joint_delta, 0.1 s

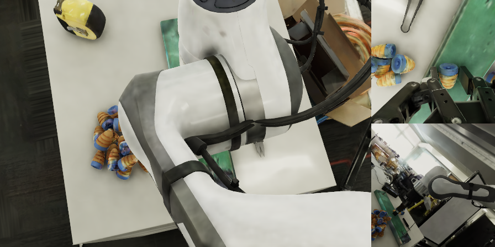R joints 1 35 8 -95 -6 130 -22, 675 94 37, 0 0 -100, -55 84 0, 35. Camera 462 148 700, 26 -2 -97, -8 -100 0

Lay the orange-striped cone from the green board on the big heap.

R501500500503500497500469
